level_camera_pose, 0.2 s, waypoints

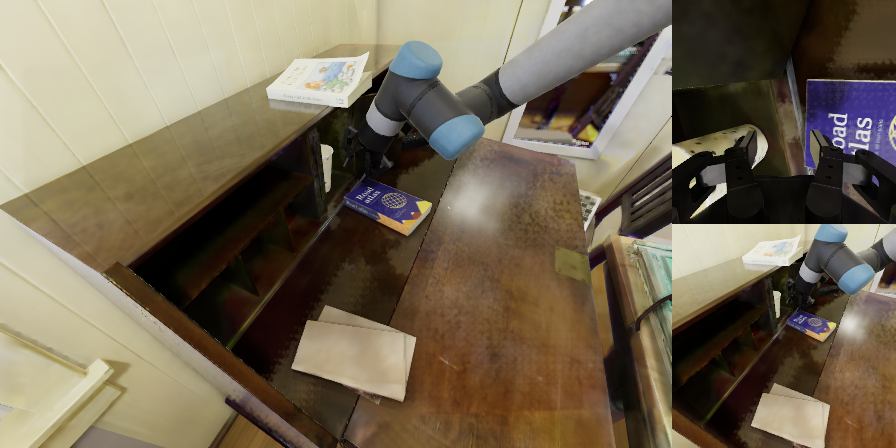R 23 371 590, -36 88 31, 66 47 -58, 48. Camera 444, -5 69 73, 100 7 0
R506593398464588531566547442048

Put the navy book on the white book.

R504598399468591527568542440008
